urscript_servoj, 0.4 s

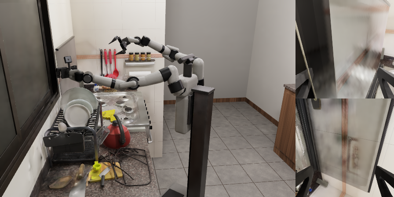R joints -90 18 -39 -94 -11 24 -58, 571 160 540, 68 56 -47, 34 33 88, 89. L joints -62 34 29 -38 12 14 -59, 693 522 438, 96 -28 6, -28 -96 -1, 90. Torso joints 665. Base. Camera -802 1609 870, 55 -76 -34, -81 -59 0
servoj([-1.5727, 0.3075, -0.6759, -1.6400, -0.1988, 0.4174, -1.0081]) # right
rq_move(3) # right
servoj([-1.0835, 0.5927, 0.4992, -0.6588, 0.2027, 0.2525, -1.0245]) # left
rq_move(0) # left
set_torso([0.665])
set_base([0.000, 0.000, 0.0000])

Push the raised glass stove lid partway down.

servoj([-1.5754, 0.3079, -0.6777, -1.6431, -0.1914, 0.4156, -1.0068]) # right
rq_move(1) # right
servoj([-1.0802, 0.6046, 0.4964, -0.6596, 0.2182, 0.2531, -1.0993]) # left
rq_move(3) # left
set_torso([0.663])
set_base([0.000, 0.000, -0.0025])
